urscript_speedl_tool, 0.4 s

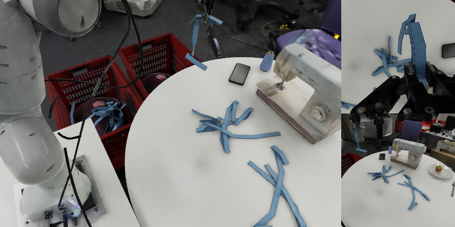R 122 412 769, 1 100 0, 54 0 84, 20. Camera 843, 0 77 64, 100 0 0

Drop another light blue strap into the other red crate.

speedl(in_tool([0.001, 0.001, 0.000, 0.00, 0.00, 0.00]), a=5)
rq_move(255)
